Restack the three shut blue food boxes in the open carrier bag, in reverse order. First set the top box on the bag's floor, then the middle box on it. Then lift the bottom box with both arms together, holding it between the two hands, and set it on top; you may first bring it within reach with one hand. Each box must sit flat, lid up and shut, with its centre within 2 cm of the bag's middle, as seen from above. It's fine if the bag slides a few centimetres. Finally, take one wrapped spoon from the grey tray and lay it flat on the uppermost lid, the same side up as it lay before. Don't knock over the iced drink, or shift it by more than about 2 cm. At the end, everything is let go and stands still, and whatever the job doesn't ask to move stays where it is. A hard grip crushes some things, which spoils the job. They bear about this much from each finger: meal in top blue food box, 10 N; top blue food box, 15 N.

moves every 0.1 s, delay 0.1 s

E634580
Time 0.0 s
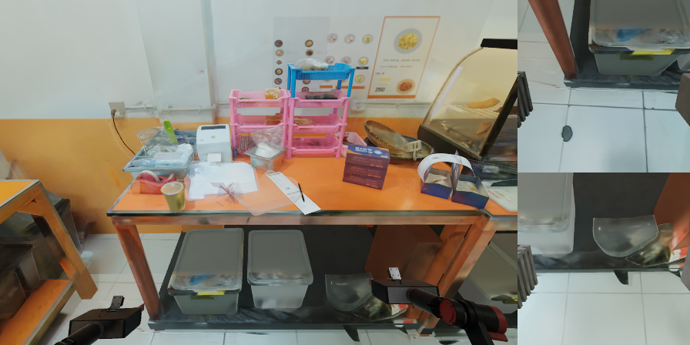C530 R601677381501568574600500499071e603638255 L398688366499567574600499503070e396640239 E507534

R499502498 L499502498 E634580
R499502498 L499502498 E587532
L499501499 E523504
hold
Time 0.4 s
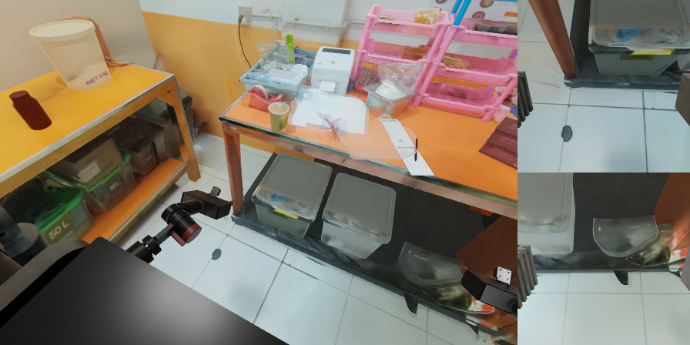C545 R652676317534568565589500454071e598637204 L465687394532567567590499457070e405639282 E527546

hold
R495491502500496498495 L502489494499503501500
R491481504499492495495 L503477490497505502500
R487470507499487493489 L505462484495508504500
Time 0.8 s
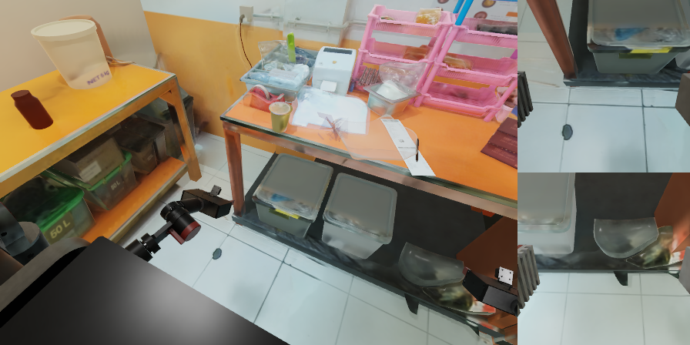C546 R651673317533567567591496458067e600636203 L466682392533569564589500454070e403638286 E527546

R483462509498483491491 L507451479494511505500
R482459509498482490487 L507447478494512505500
R482459509499481490490 L506447478494512505500
R483459509499481490487 L507446478495512505500
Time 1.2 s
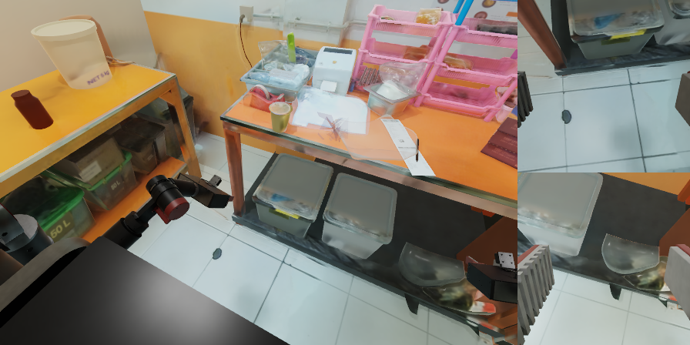C546 R643655321523564573597482485051e607634204 L468660382538578550579501439070e400635299 E527546

R483458509498482490490 L507445478495512505500
R482458510498482490487 L507445479494512505500
R482458510499482490490 L508445479494512504500
R482458509499482490487 L508444479494512504500
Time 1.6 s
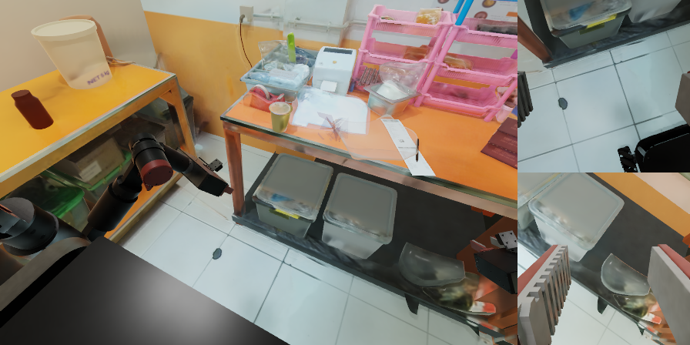C546 R635637325512564576593466514035e617628211 L472637372540585535567500425070e406626319 E527546

R482458509499482490489 L508444479495512505500
R482457510499482490486 L508444479495512505500
R482457510498482490490 L508444478494512505500
R482458509498482490488 L507444478495512504500
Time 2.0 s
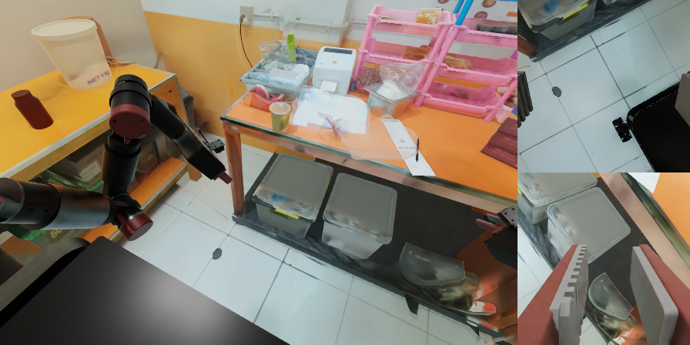C546 R626618329500565576579453540018e625619221 L474613361537591519552497415070e421610338 E527546

R482458509499482490491 L507445479495512504500
R485467507499486493495 L506457483496510504500e516453524
R489476506499490495500 L505467487498508502500e499462520
R495488503500495497500 L501484495499503501500
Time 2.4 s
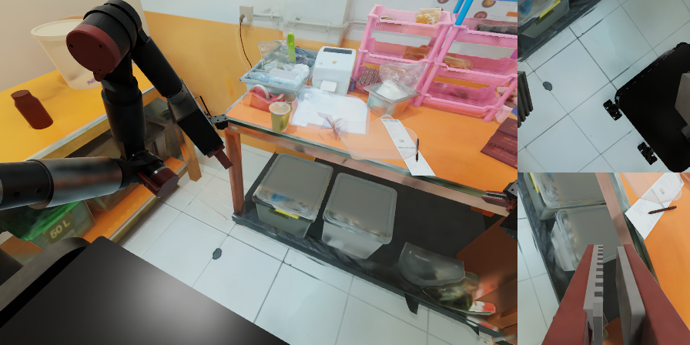C546 R620604332492567574562445556005e629609232 L477594354535593508539493408070e432593348 E527546

R499496501 L500496499
hold
hold
B504498500
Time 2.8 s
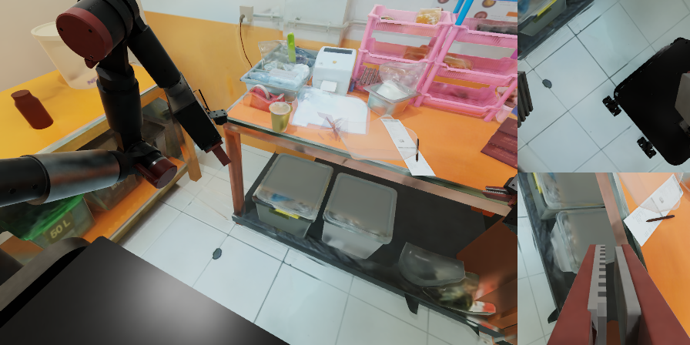C546 R620603333492567574561445556005e631608234 L477593354535593508539493408070e433590351 E527546

B509495499
B513493499
B516492499
B517491499
B517491498
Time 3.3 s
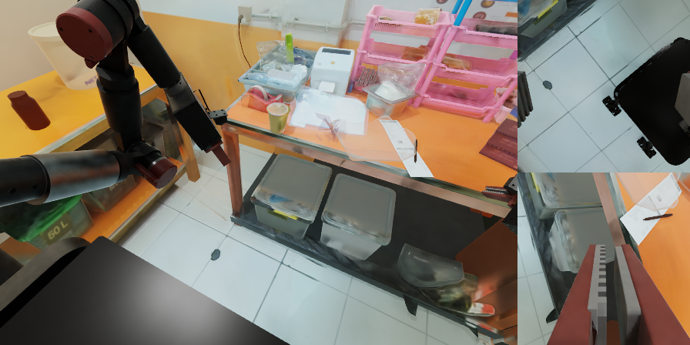C546 R624603337491567574561445557005e635607237 L481593356535593509540493409070e436589352 E527546

B516491498
B516491498
B516491498
B516491498
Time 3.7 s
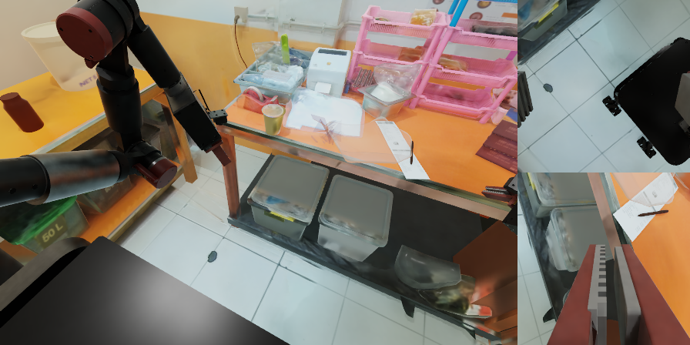C546 R622605329492567574561445557005e633609230 L480595350535593508540493408070e434591346 E527546

B517491498
B517491498
B517491498
B516491498
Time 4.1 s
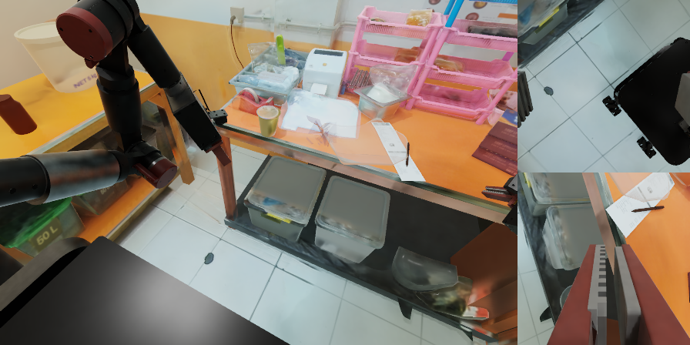C545 R624601333492567574561445557005e635606234 L482591354535593508540493408070e436588350 E527546

B516491498
B516491498
B516491498
B517491498
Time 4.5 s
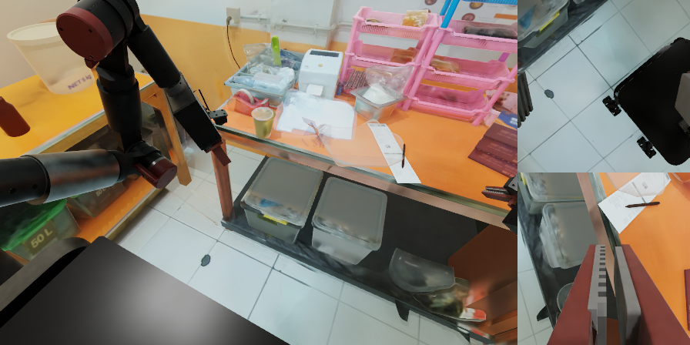C546 R623600338491567574561445557005e634604239 L480589358535593508540493409070e435586354 E527546

B517492498
B517492498
B516491498
B516491498
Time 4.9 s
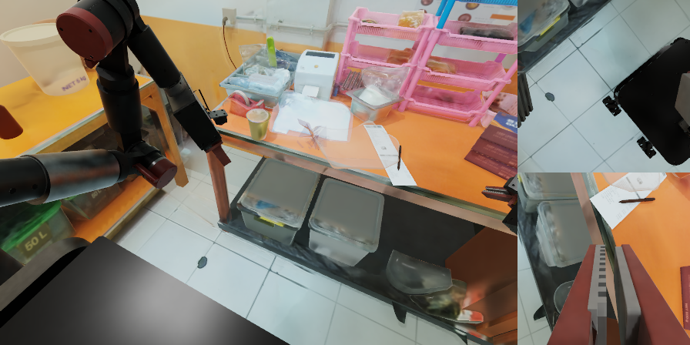C546 R620600337492567574561445556005e630604237 L477589358535593508539493408070e432586354 E527546

B516491498
B517491498
B517491498
B517491498
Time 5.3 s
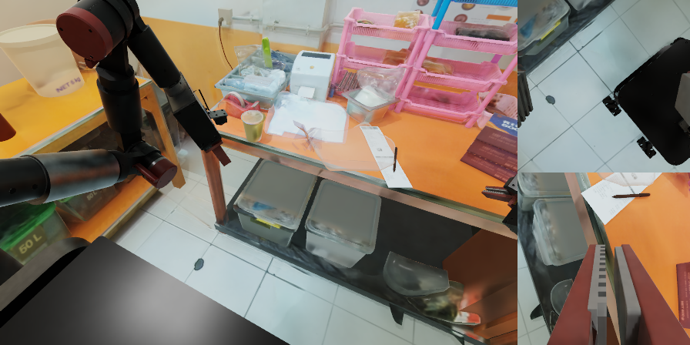C546 R623602337491567574561445557005e634607237 L480592357535593508540493409070e435588353 E527546

B516491498
B516491498
B516491498
B516491498
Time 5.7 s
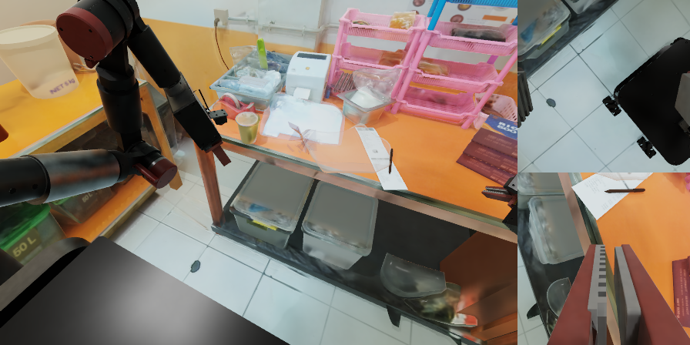C546 R622601336492567574561445557004e633606237 L480591357535593508540493408070e435588353 E527546

B517491498
B517491498
B517491498
B516491498
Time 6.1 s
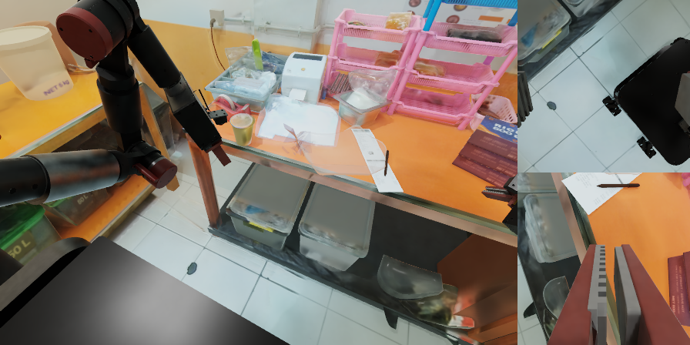C545 R622602335492567574561445556004e632607235 L480592355535593508539493408070e435589352 E527546

B516491498
B516491498
B516491498
B517491498
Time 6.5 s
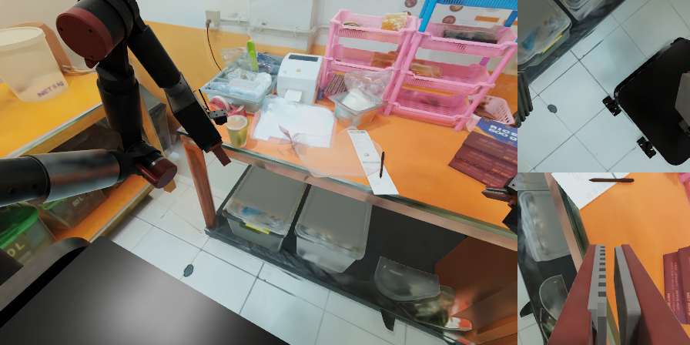C546 R621605338491567574561445557004e632609239 L479595359535593508540493409070e434591355 E527546

B517492498
B517492498
B516491498
B516491498
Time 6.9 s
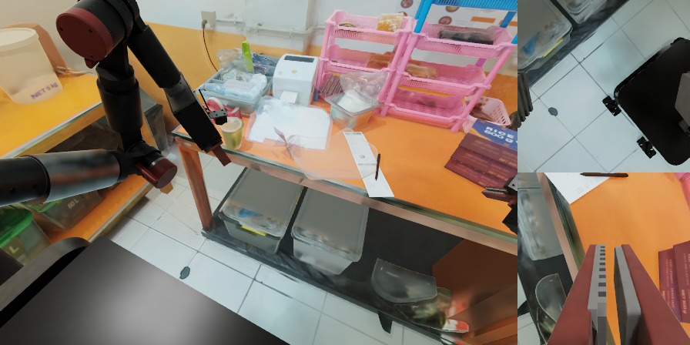C545 R624600336491567574561445557004e635605237 L481590356535593508540493409070e436587352 E527546

B516491498
B517491498
B517491498
B517491498
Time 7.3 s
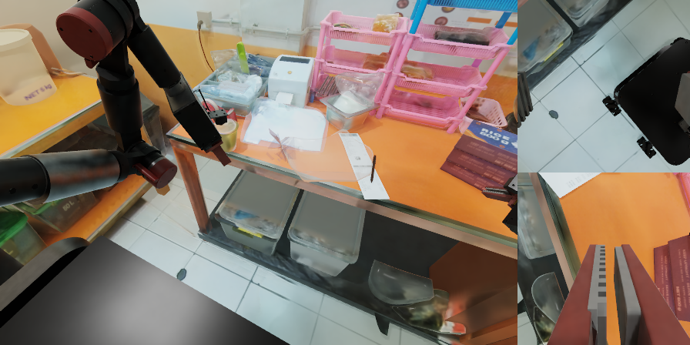C546 R625603336491567574560445557004e636608236 L482593354535593509541493409070e437589350 E527546

B516491498
B516491498
B516491498
B516491498
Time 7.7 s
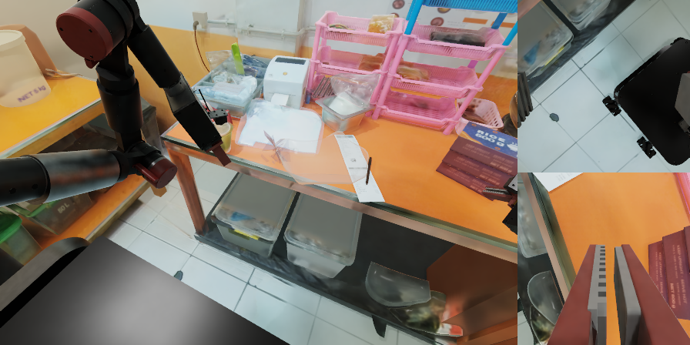C546 R626601335492567574561445557004e636605235 L483590355535593508540493409070e438587351 E527546

B517491498
B517491498
B517491498
B517491498
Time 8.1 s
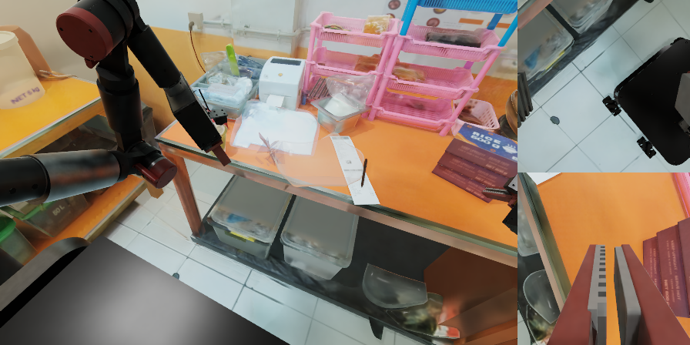C546 R623603337491567574561445557004e634608237 L480593357535593508540493409070e435590352 E527546

B516491498
B516491498
B516492498
B516492498
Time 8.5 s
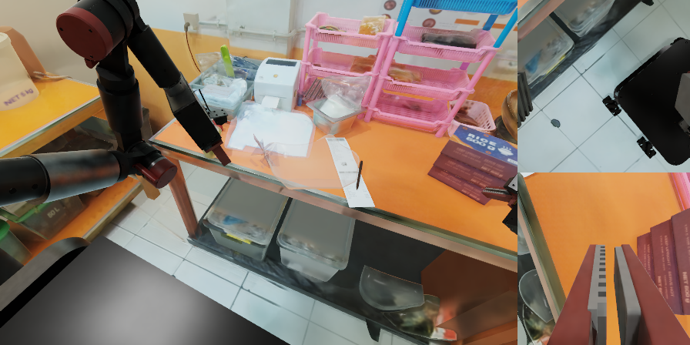C546 R625601332493567574562445556004e634606232 L483591355535593508538493408070e438587352 E527546

B517491498
B517491498
B517491498
B517491498
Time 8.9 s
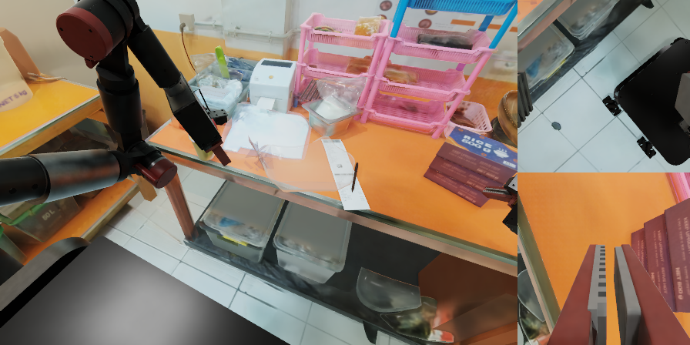C546 R623598336492567574561445556004e633603237 L480588358535593508539493408070e435585354 E527546

B516491498
B516491498
B516491498
B516491498
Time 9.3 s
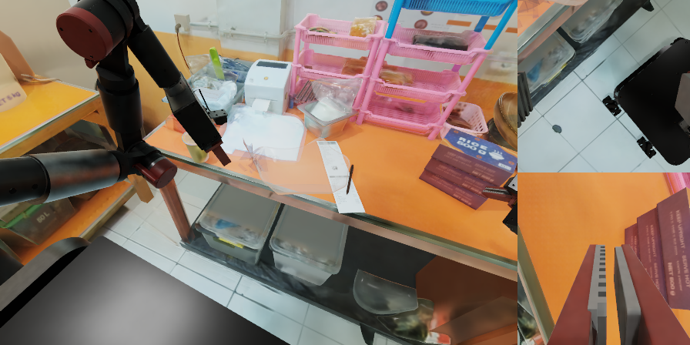C546 R622601335491567574561445557004e633606236 L480591355535593508540493409070e435588351 E527546

B517491498
B517491498
B517491498
B516491498
